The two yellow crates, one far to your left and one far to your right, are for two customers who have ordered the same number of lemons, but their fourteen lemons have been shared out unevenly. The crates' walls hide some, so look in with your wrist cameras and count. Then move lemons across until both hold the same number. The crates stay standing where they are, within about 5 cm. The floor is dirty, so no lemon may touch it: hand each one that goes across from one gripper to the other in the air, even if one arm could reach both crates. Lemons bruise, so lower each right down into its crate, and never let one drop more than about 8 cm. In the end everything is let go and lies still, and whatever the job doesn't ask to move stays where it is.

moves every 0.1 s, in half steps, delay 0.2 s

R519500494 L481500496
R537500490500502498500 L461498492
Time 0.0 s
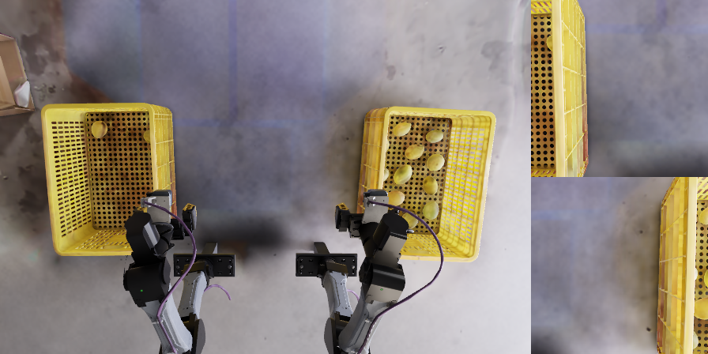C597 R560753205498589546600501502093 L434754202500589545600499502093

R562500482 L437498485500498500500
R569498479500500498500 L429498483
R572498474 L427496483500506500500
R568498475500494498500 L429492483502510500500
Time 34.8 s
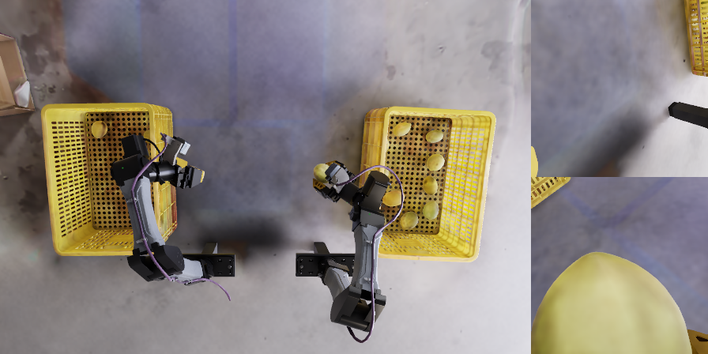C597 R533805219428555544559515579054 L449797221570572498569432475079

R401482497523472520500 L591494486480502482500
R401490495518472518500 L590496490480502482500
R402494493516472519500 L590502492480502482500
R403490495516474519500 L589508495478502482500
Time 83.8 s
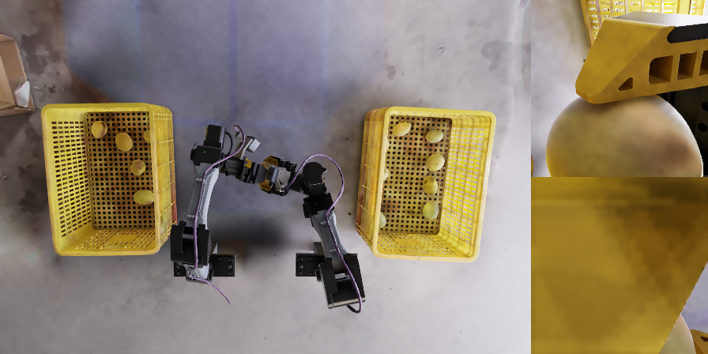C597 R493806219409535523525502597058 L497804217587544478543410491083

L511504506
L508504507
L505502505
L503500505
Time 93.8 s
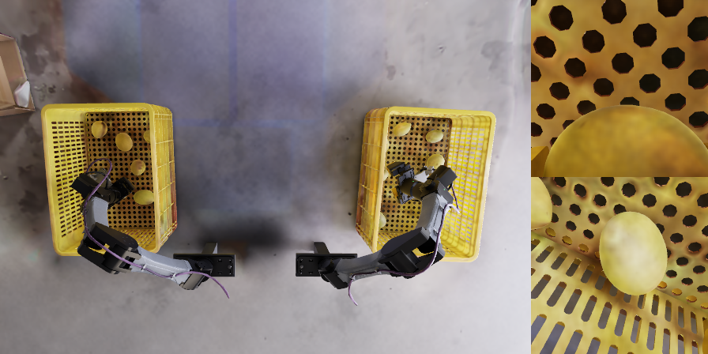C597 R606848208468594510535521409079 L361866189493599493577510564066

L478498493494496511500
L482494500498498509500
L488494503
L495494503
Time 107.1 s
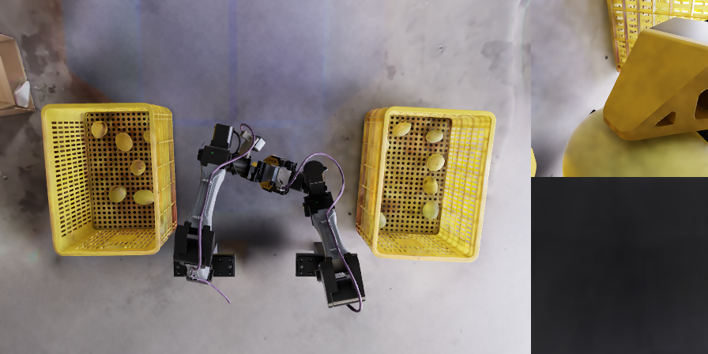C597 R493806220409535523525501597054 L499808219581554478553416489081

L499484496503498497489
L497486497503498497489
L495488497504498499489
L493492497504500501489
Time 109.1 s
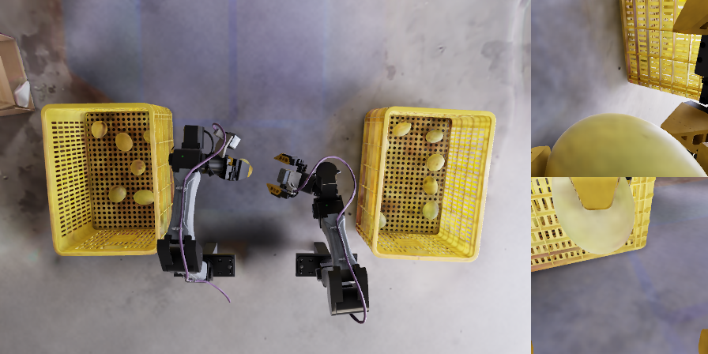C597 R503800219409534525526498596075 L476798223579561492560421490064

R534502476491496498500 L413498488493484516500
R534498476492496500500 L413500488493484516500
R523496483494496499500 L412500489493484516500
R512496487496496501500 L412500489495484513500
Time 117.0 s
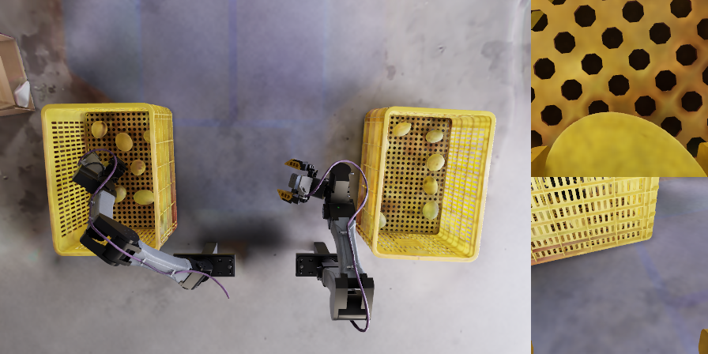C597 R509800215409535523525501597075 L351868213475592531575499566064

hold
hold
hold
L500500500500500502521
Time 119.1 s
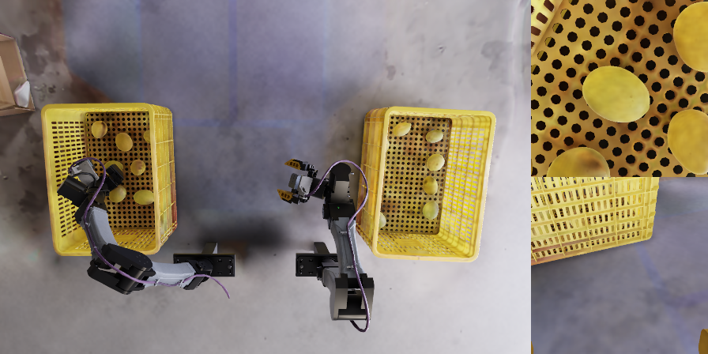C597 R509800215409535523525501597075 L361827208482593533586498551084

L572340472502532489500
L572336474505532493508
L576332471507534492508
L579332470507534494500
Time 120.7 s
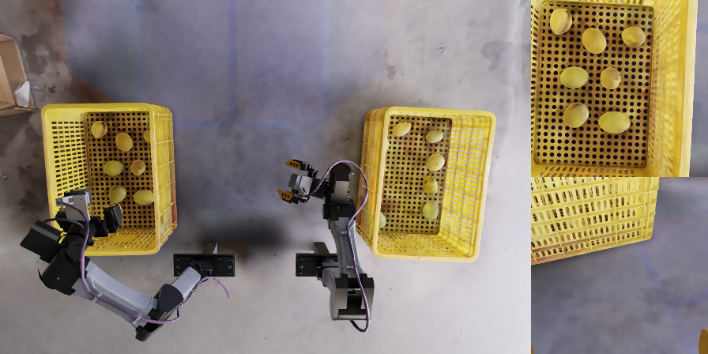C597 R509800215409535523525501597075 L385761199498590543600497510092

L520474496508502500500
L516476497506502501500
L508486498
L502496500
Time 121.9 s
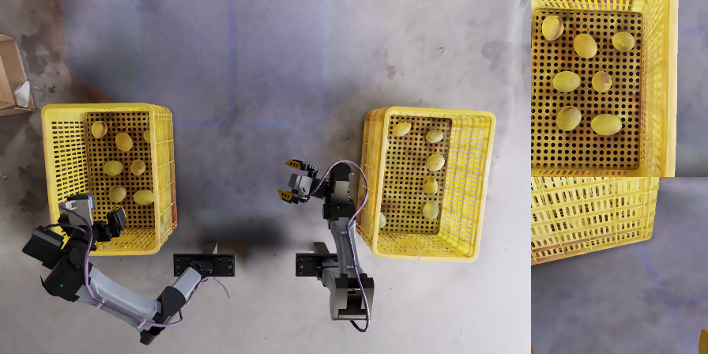C597 R509800215409535523525501597075 L388757199500588547600496507092

L498504500
L498504500
L498504500
L498504498
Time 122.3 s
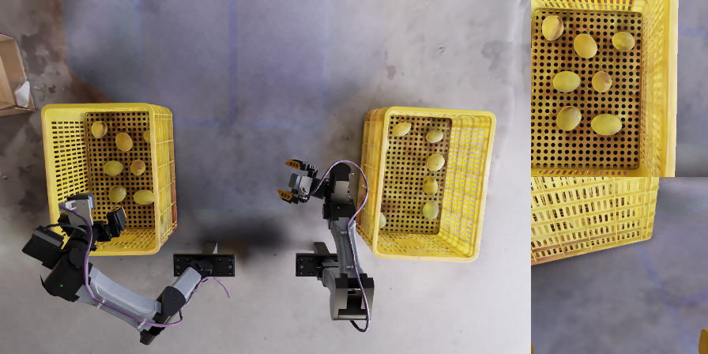C597 R509800215409535523525501597075 L388757199500588547600496507092

L498504500
L498504500
L498504500
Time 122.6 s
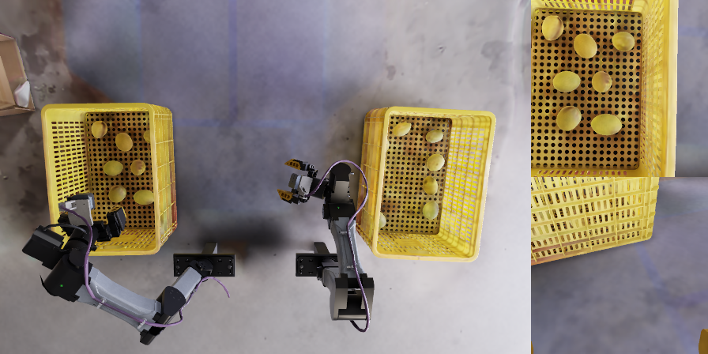C597 R509800215409535523525501597075 L388757199500588547600496507092

L498504500
L498504498
L498504498
L498504500
L498504500
L498504498
L500504498
done
